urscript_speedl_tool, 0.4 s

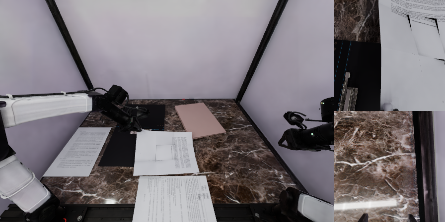R 468 414 286, 3 91 41, 100 0 -9, 38. L -139 452 402, 58 81 11, 12 5 -99, 8. Camera 582, -1 64 76, 100 1 0

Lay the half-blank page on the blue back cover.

speedl(in_tool([0.000, 0.000, 0.000, 0.00, 0.00, 0.00]), a=5) # right
rq_move(154) # right
speedl(in_tool([-0.192, -0.044, -0.091, -0.13, 0.06, -0.09]), a=5) # left
rq_move(255) # left
